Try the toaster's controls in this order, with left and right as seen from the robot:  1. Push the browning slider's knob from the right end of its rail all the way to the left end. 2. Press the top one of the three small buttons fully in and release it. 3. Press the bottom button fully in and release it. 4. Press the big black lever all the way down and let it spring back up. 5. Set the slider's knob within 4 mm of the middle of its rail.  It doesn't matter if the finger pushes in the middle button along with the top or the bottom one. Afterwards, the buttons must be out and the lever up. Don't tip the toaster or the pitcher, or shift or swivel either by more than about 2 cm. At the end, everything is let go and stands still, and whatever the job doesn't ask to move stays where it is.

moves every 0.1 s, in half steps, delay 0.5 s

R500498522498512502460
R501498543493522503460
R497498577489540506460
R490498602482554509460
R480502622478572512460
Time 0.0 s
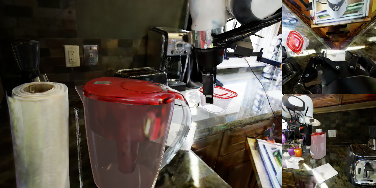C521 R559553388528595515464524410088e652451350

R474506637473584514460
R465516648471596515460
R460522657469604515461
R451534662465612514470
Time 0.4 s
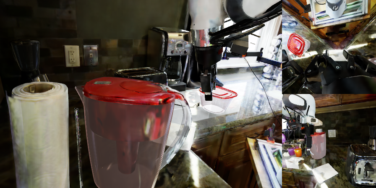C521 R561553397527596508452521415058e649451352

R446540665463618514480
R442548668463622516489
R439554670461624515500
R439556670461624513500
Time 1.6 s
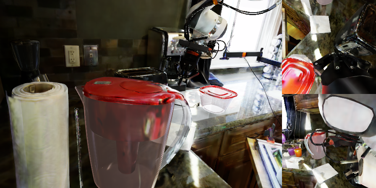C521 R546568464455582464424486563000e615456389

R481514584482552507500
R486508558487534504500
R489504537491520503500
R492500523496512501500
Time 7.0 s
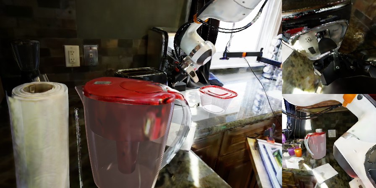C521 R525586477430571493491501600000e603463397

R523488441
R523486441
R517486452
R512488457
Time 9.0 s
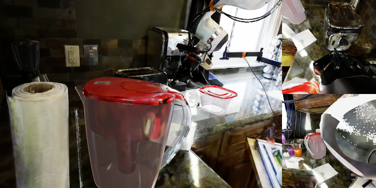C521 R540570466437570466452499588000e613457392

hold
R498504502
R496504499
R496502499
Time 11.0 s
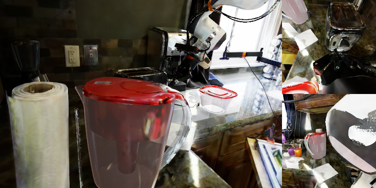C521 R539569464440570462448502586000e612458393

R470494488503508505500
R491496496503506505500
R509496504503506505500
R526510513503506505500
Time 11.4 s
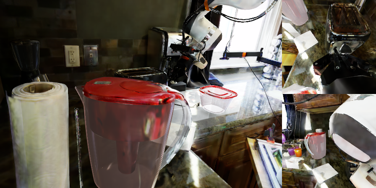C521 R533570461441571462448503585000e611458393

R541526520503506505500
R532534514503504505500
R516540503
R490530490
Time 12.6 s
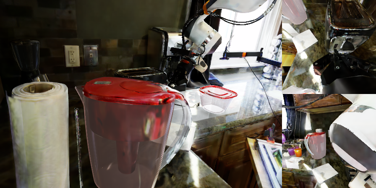C521 R534574461441571462449503586000e610459394

R551450533503504505500
R537416541
R516392546
R479396539
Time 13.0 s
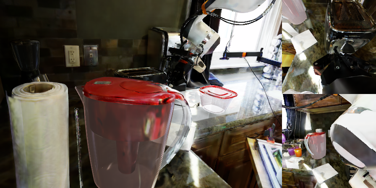C521 R533574461441571463449503586000e610459394

R450412532
R437456509
R433492490
R452536483
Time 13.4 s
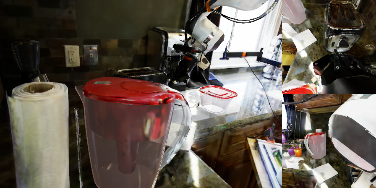C521 R538569467439571464451501587000e612458394

R472564489
R494584501
R507592507
R511588508503502505500
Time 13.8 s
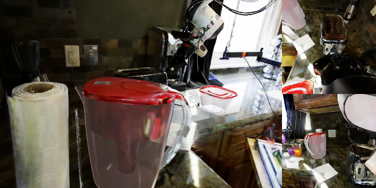C521 R531555471438570465451500587000e613458393

R515590509505502505500
R515582509506502503500
R511576506506502503500
R501550504506502503500
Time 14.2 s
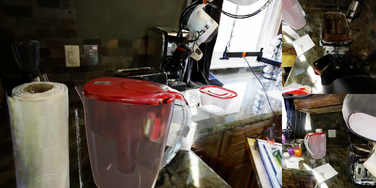C521 R529562469441571463450503586000e610459395

R492528501508502503500
R492518501508502503500
R492514501508502503500
R494514501508502503500
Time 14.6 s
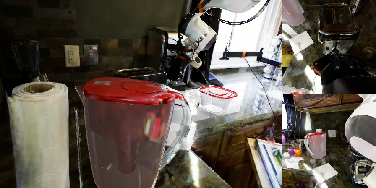C521 R530571469440571462449504586000e607462398

R494514501508502503500
R494514501508502503500
R494514501508502503500
R496514499506502503500
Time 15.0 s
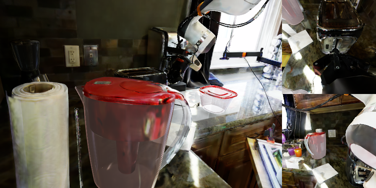C521 R530574469440571462450504586000e606463399

R499512496
R499506496
R501504496
R501504496
R501504496
R501504496
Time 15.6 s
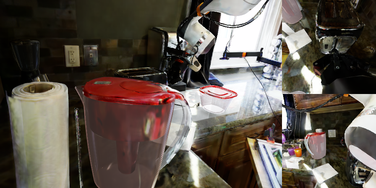C521 R530575470439571464450501587000e606463399

R501504496
R501504496
R501504496
R501504496
R501504496
R501486494
R501466494
R509438495
R517412497
R546420490
R575436481494500497500
R589494459493500495500
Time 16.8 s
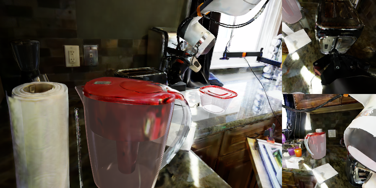C521 R529575470439571465450500587000e607463399

R594542442493500495500
R572578425492498497500
R551594422496496497500
R515580440
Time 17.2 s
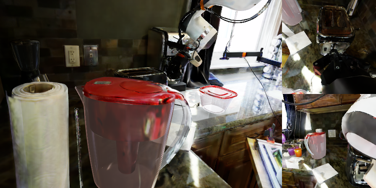C521 R531566471437571467451496587000e610460395

R485564459
R464540483
R457522502
R458506521
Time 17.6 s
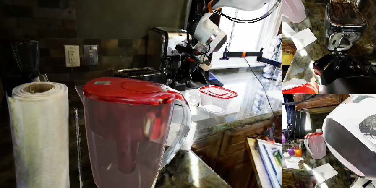C521 R542576462439571465451500587000e612458393

R461496536
R469490537
R476490530
R482490523
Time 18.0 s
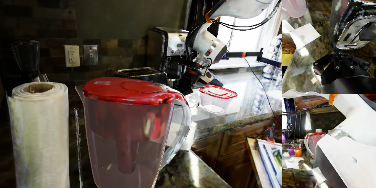C521 R541586456439571465450501587000e610459394

R485488518
R485486516
R485486516
R488488512
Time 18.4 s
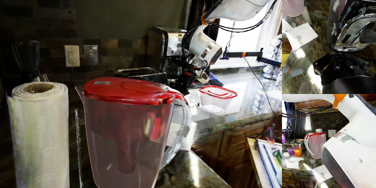C521 R537587458440572466450500587000e608461396

R493490507
R496494501
hold
R504498499
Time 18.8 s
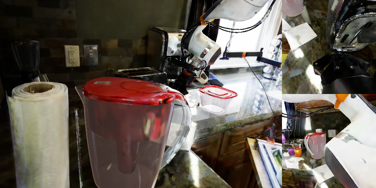C521 R536587459439572466450499587000e607461396

R506498499
R506498499
R504498499
hold
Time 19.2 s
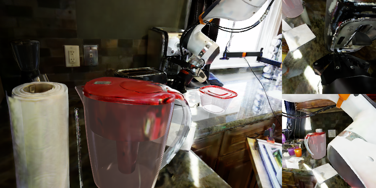C521 R535586460439571465450499587000e607462397

hold
hold
R492502499
R482504499
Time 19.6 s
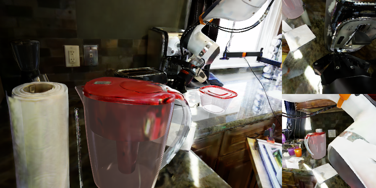C521 R535586460438571465451500587000e607462397

R479504506
R475506514
R474506522
R471508525
R471508525
R471508527
R482506521
R492502513
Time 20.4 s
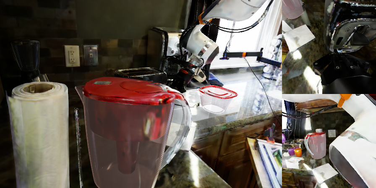C521 R534586462439571465451500587000e606462398

R497502508
R497500504
R497500504
R497502504
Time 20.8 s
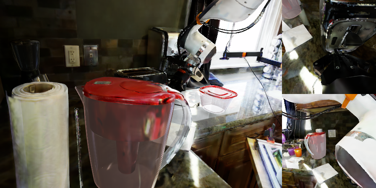C521 R532586465439571465451500587000e605464400

R497502504
R497502504
R497502504
R497502504
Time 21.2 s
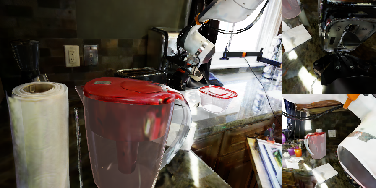C521 R531586465438571465451500587000e604464400

hold
hold
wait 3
R509498494
R518494489
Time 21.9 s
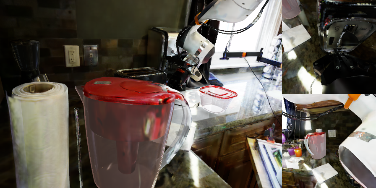C521 R531586466438571465451500587000e604465401

R535478498
R554464507
R566438528500502500540
R570416543500502500540
R556412553500502502540
R541420554502500502540
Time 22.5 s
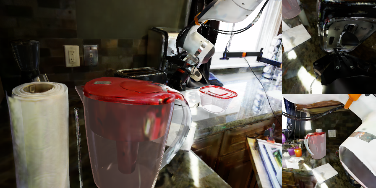C521 R532586466439571465450500587000e605465401

R525448533502500500540
R512474514500500500540
R504488499500500500540
R503494494500500500540
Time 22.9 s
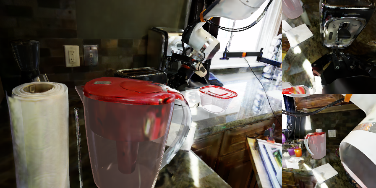C521 R539580471439571464450501587017e608464401

R505496495500500500533
R505496495500500500524
R505496495500500500516
R505496495500500498507
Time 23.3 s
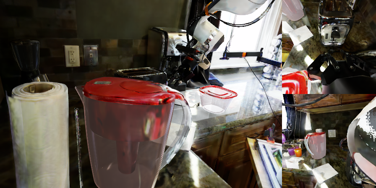C521 R543572477439570465451500587056e610463401

R505496497
R501496496
R499496496
R499496496
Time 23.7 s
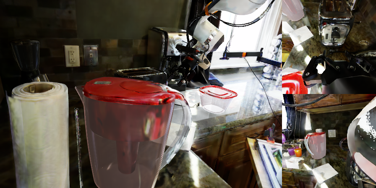C521 R543572477439570464450501587089e610463401

R501496496
R503498496
R503500496
R503502496
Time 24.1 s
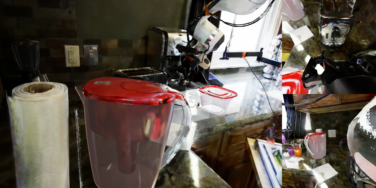C521 R543572477439571464450501587089e610463401

R501502496
hold
hold
hold
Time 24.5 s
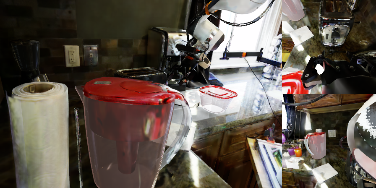C521 R543572477439571464450501587089e610462401

hold
hold
hold
hold
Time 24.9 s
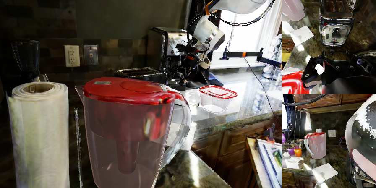C521 R543572476439571464450501587089e610462400

hold
hold
hold
hold
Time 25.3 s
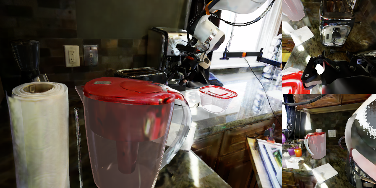C521 R543572476439571464450501587089e610462400

hold
hold
hold
hold
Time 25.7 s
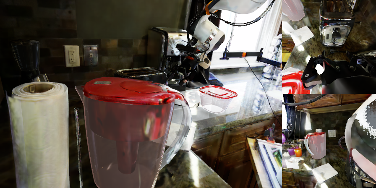C521 R543572476439571464450501587089e610462400

done
